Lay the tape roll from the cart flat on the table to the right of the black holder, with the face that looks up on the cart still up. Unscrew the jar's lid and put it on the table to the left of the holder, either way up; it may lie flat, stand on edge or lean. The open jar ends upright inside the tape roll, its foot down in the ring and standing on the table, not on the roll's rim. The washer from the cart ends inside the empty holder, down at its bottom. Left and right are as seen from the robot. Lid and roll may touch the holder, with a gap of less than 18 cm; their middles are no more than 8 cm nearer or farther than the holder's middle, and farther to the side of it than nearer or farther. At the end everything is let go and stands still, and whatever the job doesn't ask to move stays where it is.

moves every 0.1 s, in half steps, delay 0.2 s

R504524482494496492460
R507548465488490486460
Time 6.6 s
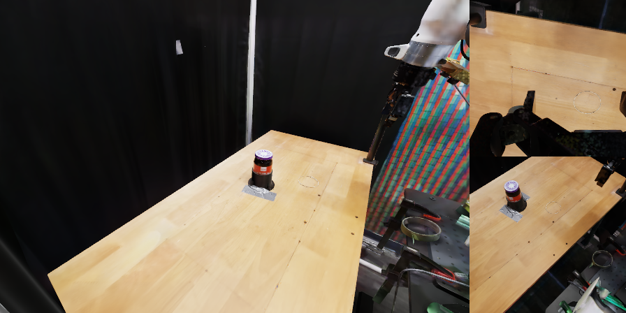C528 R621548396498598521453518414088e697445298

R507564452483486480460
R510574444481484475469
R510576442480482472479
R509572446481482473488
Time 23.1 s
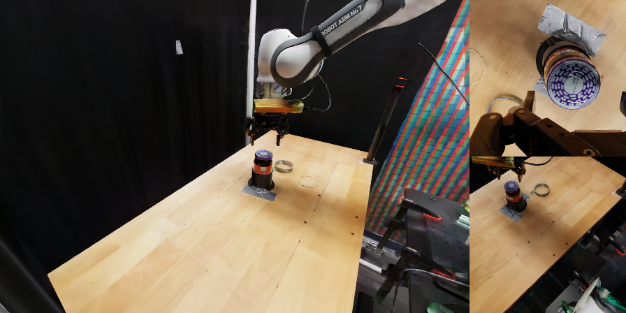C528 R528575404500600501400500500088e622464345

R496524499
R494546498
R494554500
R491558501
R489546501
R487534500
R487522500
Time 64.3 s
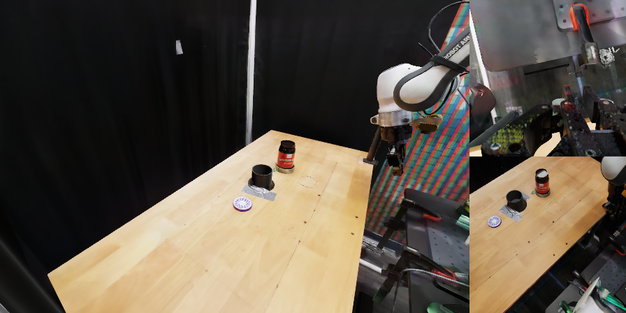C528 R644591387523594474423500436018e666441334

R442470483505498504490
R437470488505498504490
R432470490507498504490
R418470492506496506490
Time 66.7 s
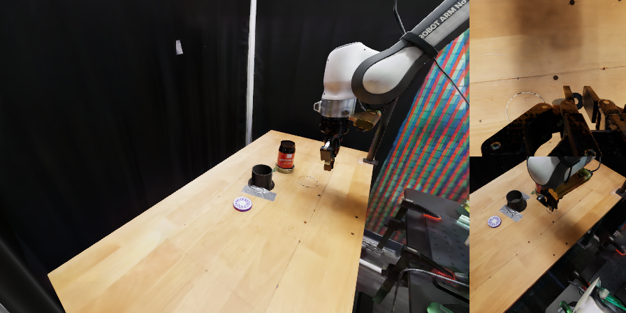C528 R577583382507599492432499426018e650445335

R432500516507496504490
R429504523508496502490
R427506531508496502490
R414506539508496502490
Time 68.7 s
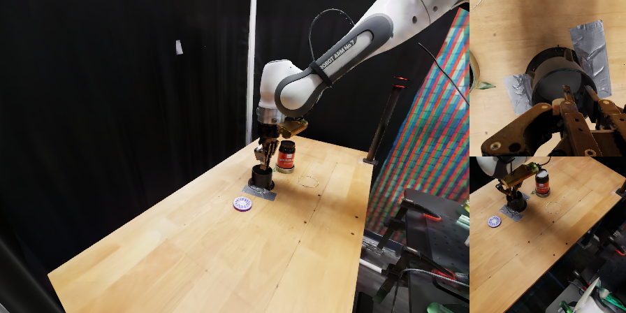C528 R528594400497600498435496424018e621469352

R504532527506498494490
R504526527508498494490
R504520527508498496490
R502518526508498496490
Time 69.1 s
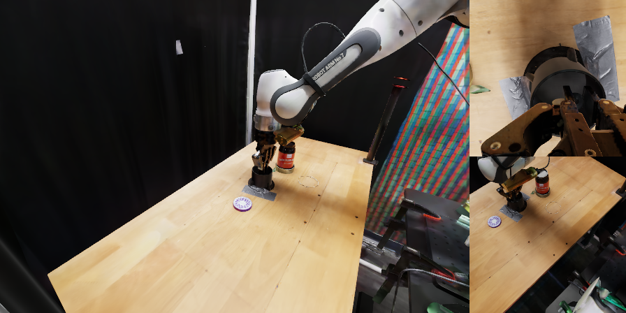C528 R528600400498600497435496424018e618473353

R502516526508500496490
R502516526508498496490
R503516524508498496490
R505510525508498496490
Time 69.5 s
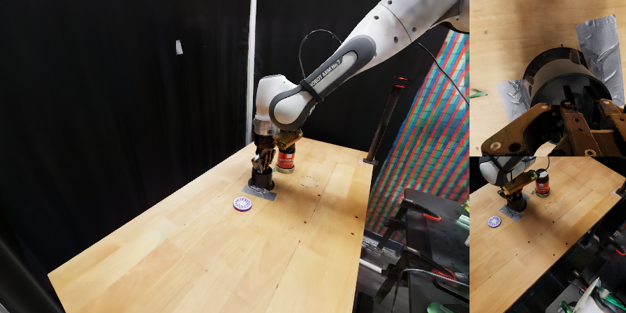C528 R528604401498600496435496424018e617475354

R505504525508498496490
R505498525509498497490
R505494525509498497490
R505494525509498497490
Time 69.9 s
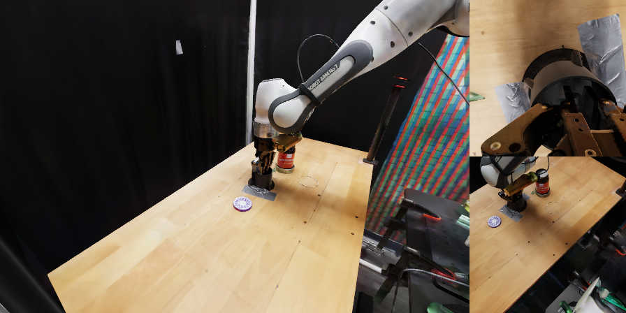C528 R527606401499600496435496424018e616476355

R505494523508498496490
R505496518507500498490
R503498511
R501498504
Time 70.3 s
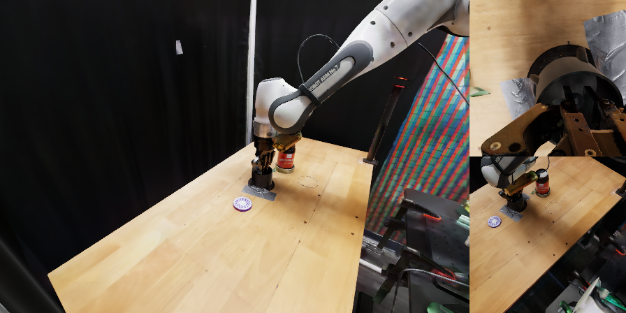C528 R528605403499600499435498424018e616476355

hold
hold
hold
hold
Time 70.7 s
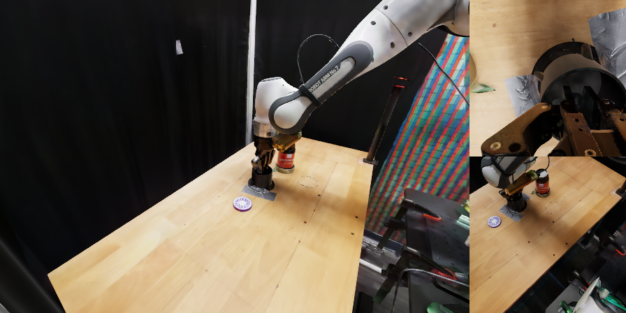C528 R528605404500600500435500424018e616476354

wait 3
R498506499498498499490
R496510499
R496512499
R496512499
R496510499498498499514
R496508499498498499506
R496506499498498499506
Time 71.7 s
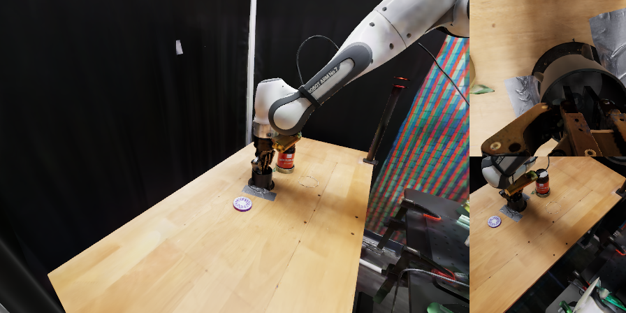C528 R528606404500600500435500424018e615477354

R496504499
R496504499
R499504497
R499504497
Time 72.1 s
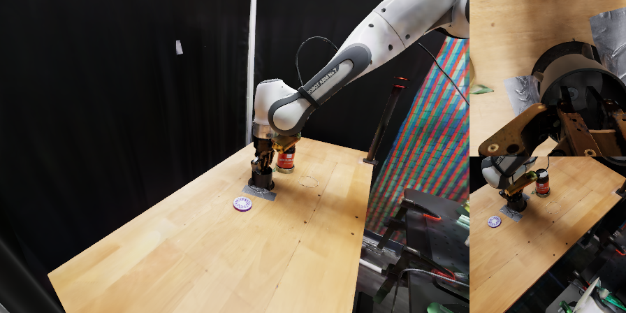C528 R528606404500600500435500424023e615477355

hold
hold
R501498496
R503498497
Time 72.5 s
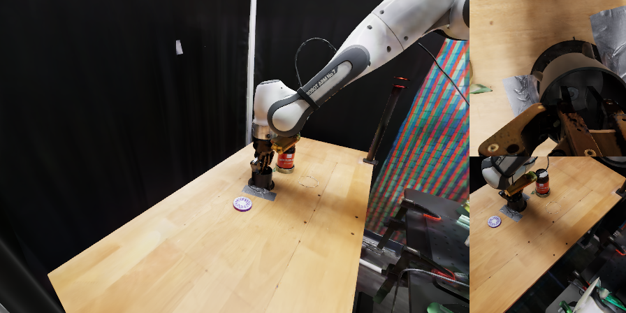C528 R527607404500600500435500424023e615478355

R503454499
R503412499
R503370499499500502540
R508344496499500502540
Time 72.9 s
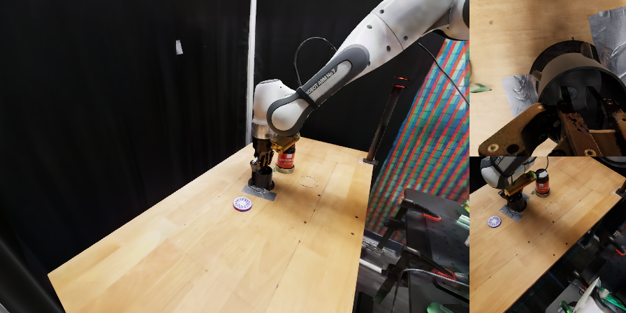C528 R527606404500600500436500423023e615477354

R513336494499500502540
R516340490497500501540
R516390490497500501540
R516440490497502501536
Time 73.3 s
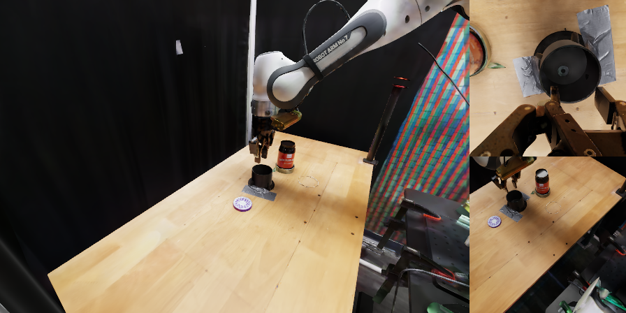C528 R526585405500600501436501423048e620470352

R513482492497502501527
R513504492496502501519
R513508492496502501510
R511506493
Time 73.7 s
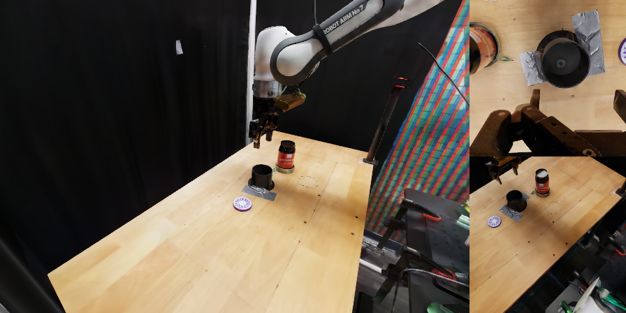C528 R526573405500600501437501423078e623465349

R508502494
R504498495
R499496496
R499494497
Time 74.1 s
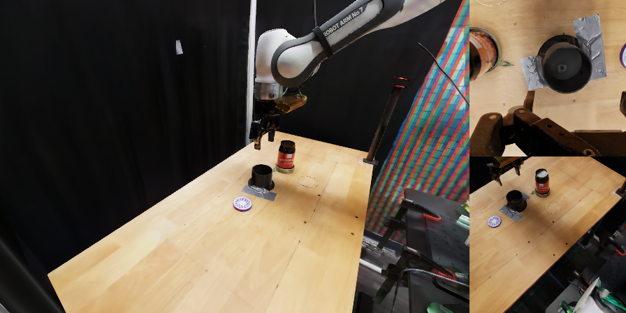C528 R527575404501600500436500423088e624465350

R499494497
R501494498
hold
hold
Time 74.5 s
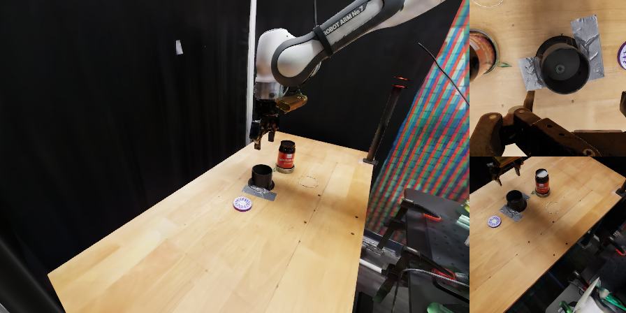C528 R527575404500600499436499423088e624464350

hold
hold
hold
hold
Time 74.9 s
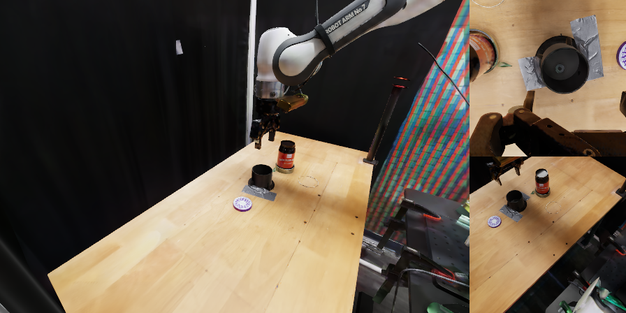C528 R528574403500600499436499423088e625464349

hold
hold
hold
hold
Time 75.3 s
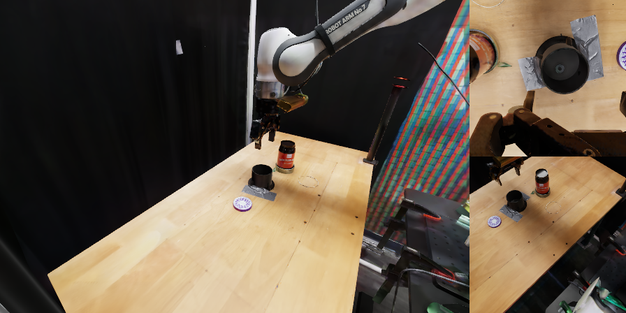C528 R528574403500600499436499423088e625464349

hold
hold
hold
hold
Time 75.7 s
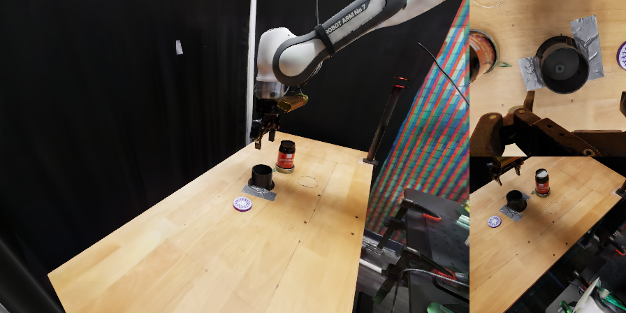C528 R528574403500600499436499423088e625464349

hold
hold
hold
hold
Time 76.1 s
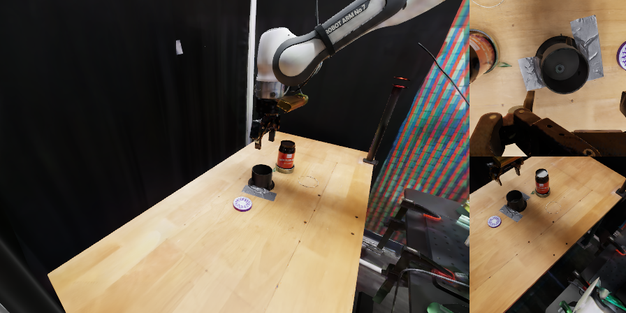C528 R528574403500600499436499423088e625464349

done
